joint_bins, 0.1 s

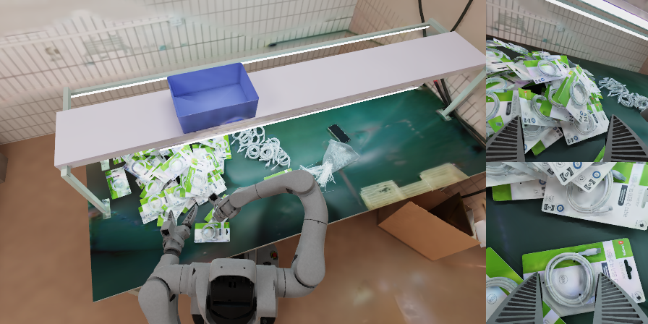R joints 31 -14 -121 -114 140 -21 -50, 397 95 31, 27 18 -94, 72 -69 7, 82. L joints 141 -18 -9 -168 -16 31 -12, 355 257 173, 93 -1 -36, 12 -94 31, 119. Camera -135 -12 1396, 53 0 -85, 3 -100 2

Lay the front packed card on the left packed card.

129 126 127 129 127 126 131 156 128 128 128 128 128 128 128 253
